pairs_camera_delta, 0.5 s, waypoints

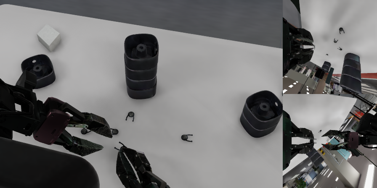R -38 135 963, -45 -65 62, 61 -73 -33, 10. L -83 107 954, 75 37 55, 60 -73 -33, 34. Camera 951, 0 -56 -83

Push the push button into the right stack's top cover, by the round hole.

R: position x=-1 y=+4 z=+0 rotation rx=+0.4 ry=-0.3 rz=-0.5 grip=-10 | L: position x=+17 y=+9 z=+12 rotation rx=-0.4 ry=+0.9 rz=+0.8 grip=-1
